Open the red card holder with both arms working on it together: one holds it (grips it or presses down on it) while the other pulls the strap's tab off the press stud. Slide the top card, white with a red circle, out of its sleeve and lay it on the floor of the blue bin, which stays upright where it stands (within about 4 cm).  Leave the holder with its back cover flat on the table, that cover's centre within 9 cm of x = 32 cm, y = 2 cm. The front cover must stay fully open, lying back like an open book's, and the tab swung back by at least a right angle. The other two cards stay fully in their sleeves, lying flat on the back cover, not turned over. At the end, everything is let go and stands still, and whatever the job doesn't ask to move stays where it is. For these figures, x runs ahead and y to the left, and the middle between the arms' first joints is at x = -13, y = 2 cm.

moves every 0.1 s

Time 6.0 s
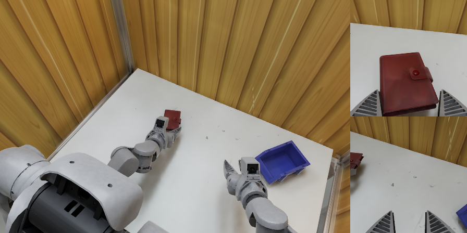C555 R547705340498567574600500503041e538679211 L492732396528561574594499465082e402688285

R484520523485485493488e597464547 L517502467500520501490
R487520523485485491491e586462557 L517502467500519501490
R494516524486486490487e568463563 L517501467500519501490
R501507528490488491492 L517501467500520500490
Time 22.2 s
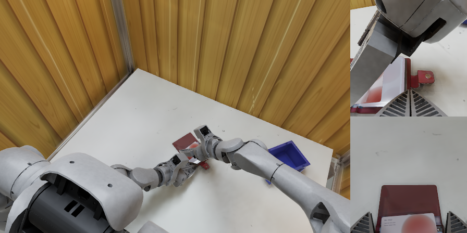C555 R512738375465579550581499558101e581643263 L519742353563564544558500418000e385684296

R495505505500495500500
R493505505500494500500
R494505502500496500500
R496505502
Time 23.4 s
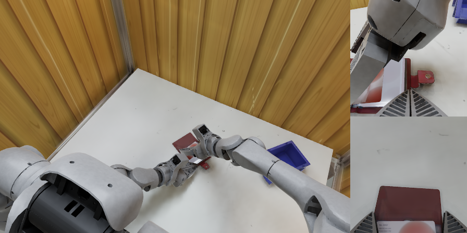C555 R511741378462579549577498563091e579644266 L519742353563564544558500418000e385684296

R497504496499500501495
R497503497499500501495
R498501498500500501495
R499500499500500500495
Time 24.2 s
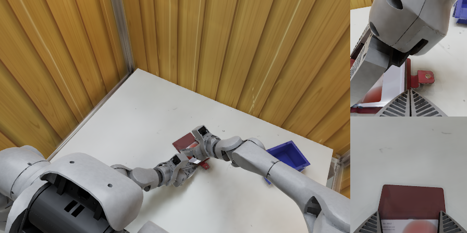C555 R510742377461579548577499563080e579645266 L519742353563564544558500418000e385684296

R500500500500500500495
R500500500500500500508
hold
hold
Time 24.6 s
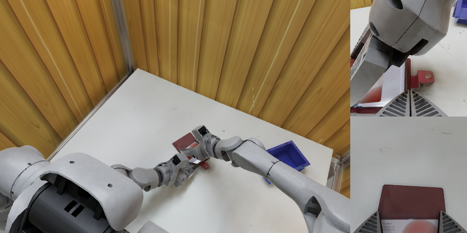C555 R510742377461579548577499563080e579645266 L519742353563564544558500418000e385684296

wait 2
R500499501
R499497503
R495497507
R493496511
R491495514
R492495514
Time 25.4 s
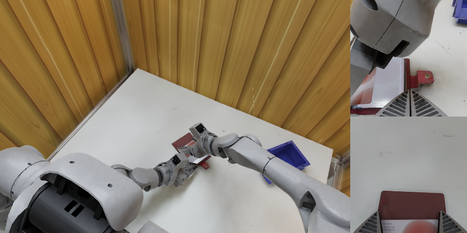C555 R507742380461579547577500564080e577645269 L519742353563564544558500418000e385684296

R492495515 L500497499
R493495515 L500493499
R507486508 L498484500
R521478501500502499500 L497477500
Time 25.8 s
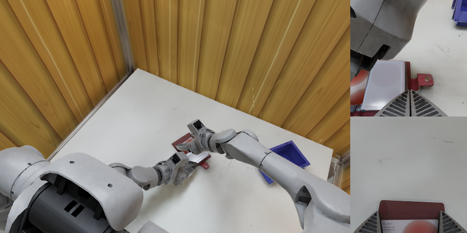C555 R507740382461579547577500563080e577645271 L518738353563564544558501418000e384683296

R533470497500503499500 L485472499
R538467495500504498500 L473471498
R541465494499504498500e514485480 L465474495
R541465494499504499500e512486480 L463476493
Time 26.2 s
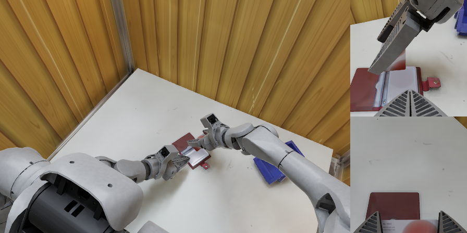C555 R520727380464580548580500560080e582638265 L507727354563564545558501419000e377680293

R541472490499504499500 L468481493
R541473491499504498500 L474485492
R545473493500504498500 L482491493
R548477491499504498500 L489495494
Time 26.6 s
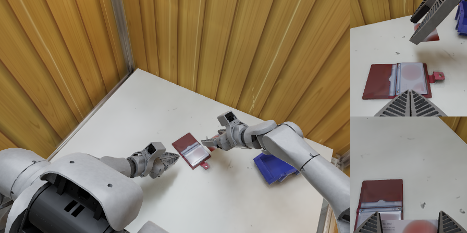C555 R535719374467582547583501556080e586632257 L498721353562564545558501419000e369674289

R556485490499505498500 L495498496e492494503
R560490490499506497500e504496477 L499499497e494496506
R562494489499506497500e502499477
R559502482498506498500 L501497501
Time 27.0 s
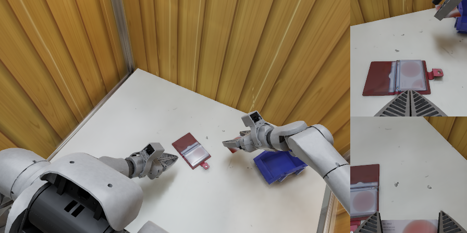C555 R557716369472584547587500550080e588630249 L497721352562565544558500418000e367673290

R560502482498506498500 L501498500
R561499486499506498500 L501498500
R561498487499505498500
R561497487498505498500 Le496497506
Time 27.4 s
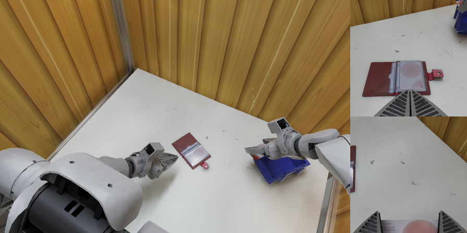C555 R580717362477586546590501544080e588628243 L497721352563564544558500418000e367673291

R559497487498505498500 Le496496507
R557497488499505498500e499504495 L500499502
R548497490500505498500e499505497
R537504487498504499500
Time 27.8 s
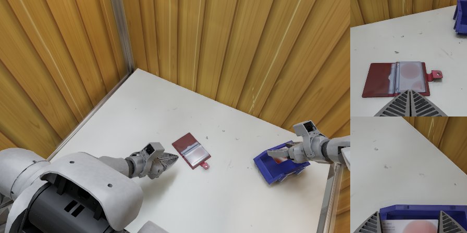C555 R600716358482587546593500538080e588629242 L497720352563564544558500418000e366672292

R524502491
R517498497
R509498500 Le496496507
R505498502 Le496496506
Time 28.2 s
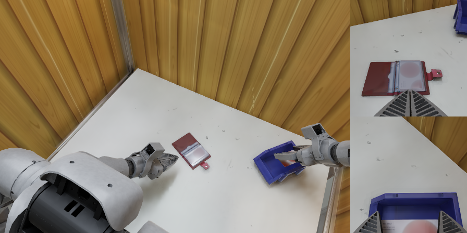C555 R605716356482587545593500536080e588629242 L497721352563564544558500418000e366672293

R502498502
R502498501
R502498501
R502498501
R502498501
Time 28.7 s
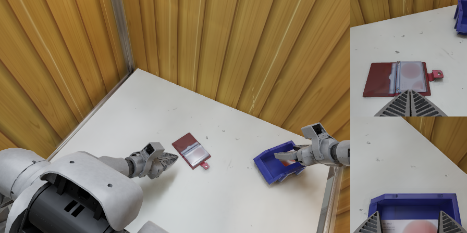C555 R605716356482587545593500537080e588629242 L497721352563564544558500418000e366672294

hold
hold
hold
hold
R499505502
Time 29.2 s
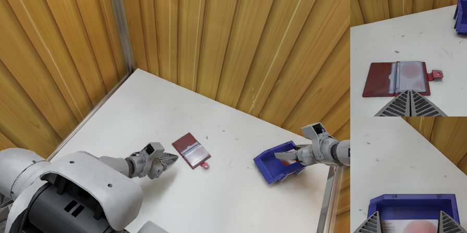C555 R606716356483587545593499537080e588629242 L497721352563564544558500418000e366671294

R498511503
R497524505
R495536505
R494543502
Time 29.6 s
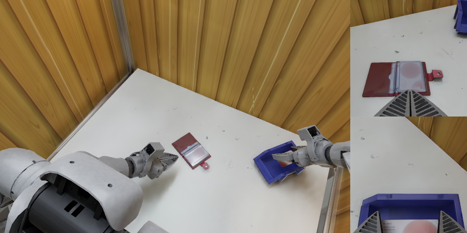C555 R606725358484587546593498537080e587632244 L497721352563564544558500418000e366671294

R494546500
R495539499
R495531499
R496522499
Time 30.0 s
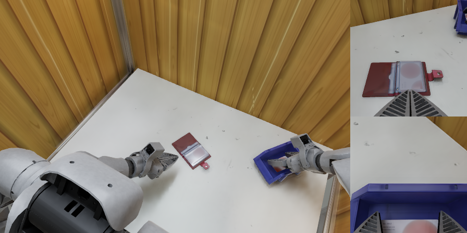C555 R606738358483587546593499537080e585637247 L497721352563564544558500418000e366671294

R496517498
R497511499
R498508499e497508500
R498506499e497507499
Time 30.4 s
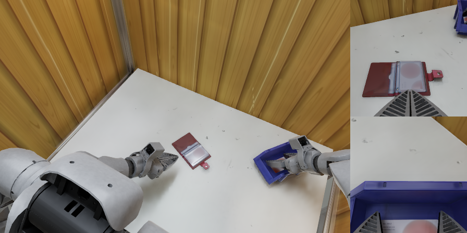C555 R605741359483587546593499537080e585639247 L497721352563564544558500418000e366671294

R497506496
R498504497
R499502499
hold
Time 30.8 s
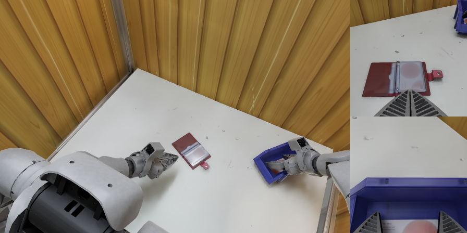C555 R605742358483587546593499537080e584640247 L497721352563564544558500418000e366671294

hold
hold
R500500500500501500516
R500500500500501500516
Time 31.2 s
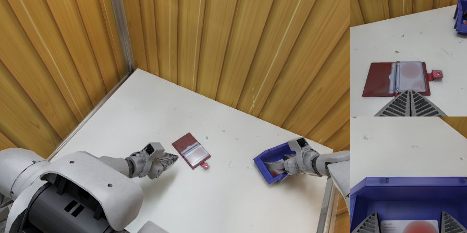C555 R605742358483588545593499537089e584640247 L497721352563564544558500418000e366671294

R500500500500500500511
hold
hold
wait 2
R499490501
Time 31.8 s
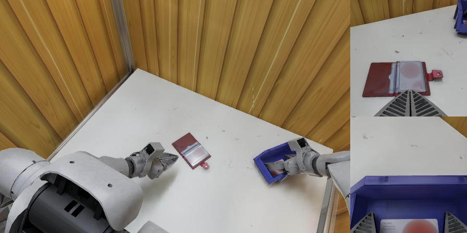C555 R605742358483588545593499537095e585640247 L497721352563564544558500418000e366671294

R499481501
R502464501
R503452501
R505447497
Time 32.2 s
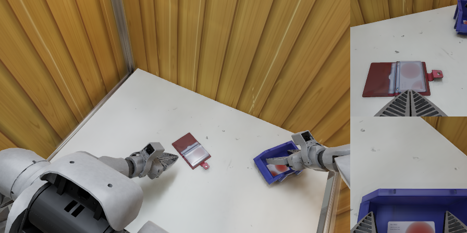C555 R604729357482588545593500537095e586635244 L497721352563564544558500418000e366671294

R507447492
R512452480
R516456471
R514474479e500493480
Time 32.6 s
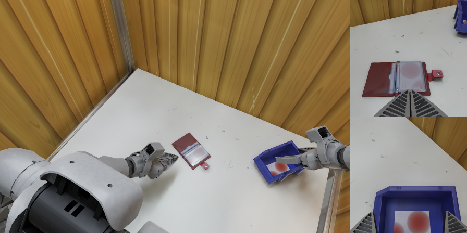C555 R607711351482587546593499537095e588628237 L497721352563564544558500418000e366671294

R509489492e499500492
R500507493
R501505495
R502502497
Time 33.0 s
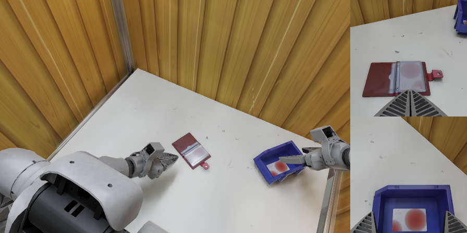C555 R608710349482587546593499537095e587628236 L497721352563564544558500418000e366671294

R502501498
R501501498
hold
hold
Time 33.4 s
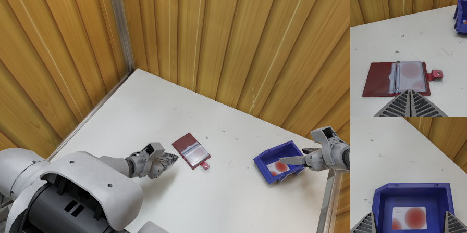C555 R608710349483587545593499537095e587628235 L497721352563564544558500418000e366671294

hold
hold
hold
hold
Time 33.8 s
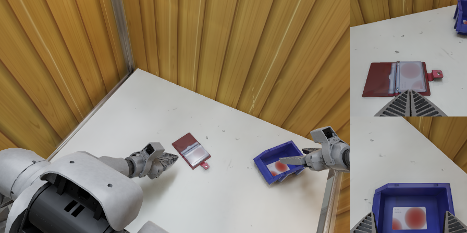C555 R608710349483587545593499537095e587628235 L497721352563564544558500418000e366671294

hold
hold
hold
hold
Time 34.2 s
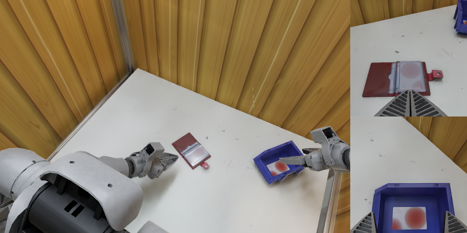C555 R608710349483587545593499537095e587628235 L497721352563564544558500418000e366671294

hold
hold
hold
hold
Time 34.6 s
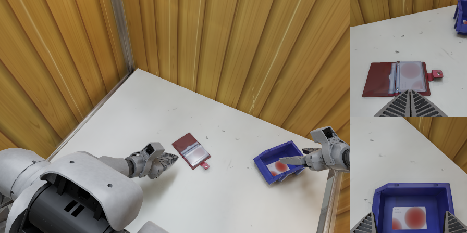C555 R608710349483587545593499537095e587628235 L497721352563564544558500418000e366671294

done
